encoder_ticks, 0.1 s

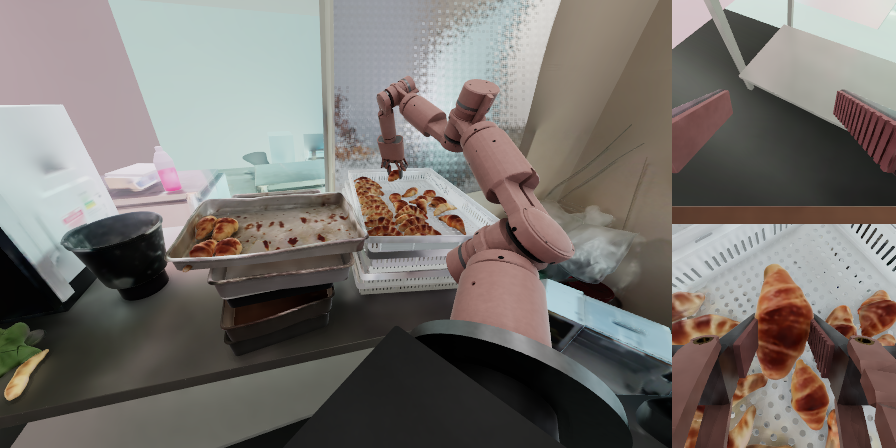R joints 34 34 -21 -25 70 92 52, 528 -852 286, 13 -57 -82, -97 -23 1, 38. L joints -80 -97 93 -99 19 43 -26, 571 466 -172, 73 3 -68, 3 -100 -1, 81. Torso joints 81. Base. Head -44 29. Camera 37 -34 567, 63 -61 -49, -70 -72 0
2430,2435,1808,1767,2844,3100,2642,38,1138,942,3110,923,2260,2535,1749,81,81,0,0,2048,1545,2373

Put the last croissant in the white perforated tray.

2424,2426,1807,1751,2847,3096,2653,37,1138,942,3110,923,2260,2535,1749,81,81,0,0,2048,1545,2373
